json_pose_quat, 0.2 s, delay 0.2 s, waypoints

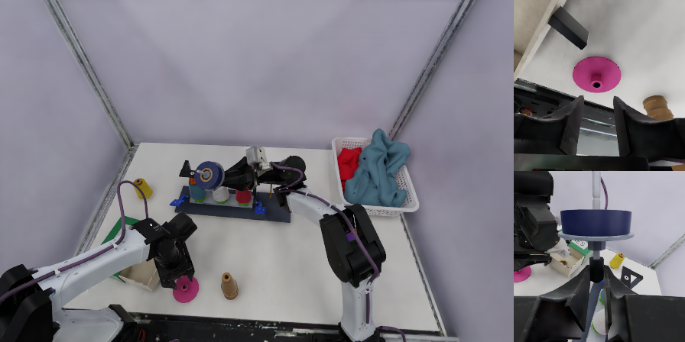R 351 64 286, -26 96 14, 91 19 37, 17. L 146 175 59, 4 1 -100, 50 -87 1, 41. Camera -73 -54 849, 63 3 -77, 5 -100 0
{"right": {"position": [0.351, 0.064, 0.286], "rotation": [0.502, -0.293, -0.585, -0.565], "gripper": 0.017}, "left": {"position": [0.146, 0.175, 0.059], "rotation": [0.002, -0.966, -0.259, -0.020], "gripper": 0.041}}

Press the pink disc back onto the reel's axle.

{"right": {"position": [0.351, 0.064, 0.285], "rotation": [0.500, -0.297, -0.583, -0.567], "gripper": 0.000}, "left": {"position": [0.140, 0.175, 0.051], "rotation": [0.003, -0.965, -0.261, 0.000]}}
